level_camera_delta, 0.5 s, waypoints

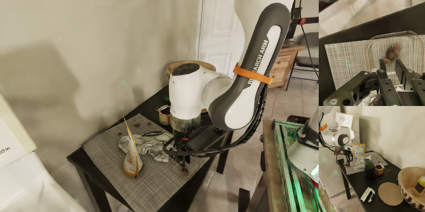R 68 497 411, 3 100 -1, -80 2 -60, 22. Camera 542, -2 54 84, 100 4 0

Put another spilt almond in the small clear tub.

R497474501501497503500
